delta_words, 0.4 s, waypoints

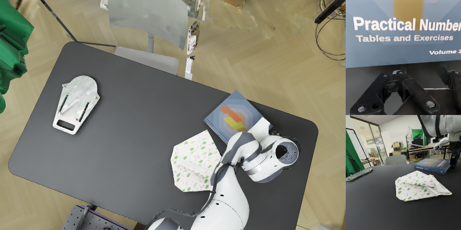R 408 1038 67, 16 98 15, 70 -22 68, 56. Camera 1066, 0 98 18, 100 0 0

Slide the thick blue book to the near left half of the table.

R left 16 away 26 tipaway 1 tipright 1 close 1
